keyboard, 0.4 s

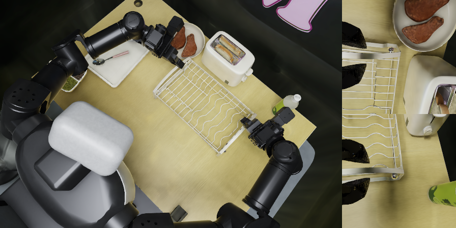R 327 1092 252, 1 93 36, 65 27 -71, 29. L 33 1087 536, 38 92 3, 74 -29 -61, 29. Camera 1228, 0 96 27, 100 0 0

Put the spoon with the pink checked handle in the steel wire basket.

R> a25 r27 s17 i4 q13 l2 z4 L> a56 r19 w22 i2 e5 j3 z4
